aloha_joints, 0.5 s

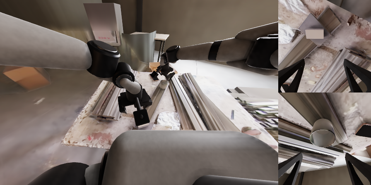R joints -84 28 -82 -79 -15 20 -77, 584 -145 154, 16 -32 -94, 89 45 0, 88. L joints -120 64 -108 -135 0 -17 -63, 258 80 199, 0 0 -100, -28 96 0, 81. Torso joints 600. Base. Camera 64 61 510, 70 0 -72, 1 -100 0
[-2.095, 1.115, -1.880, -2.350, -0.005, -0.296, -1.104, 0.90, -1.472, 0.486, -1.430, -1.381, -0.263, 0.351, -1.347, 0.98, 0.600, 0.000, 0.000, 0.000]

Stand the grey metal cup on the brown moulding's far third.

[-2.095, 1.115, -1.880, -2.350, -0.005, -0.296, -1.104, 0.91, -1.503, 0.489, -1.423, -1.403, -0.249, 0.352, -1.368, 1.00, 0.600, 0.000, 0.000, 0.000]
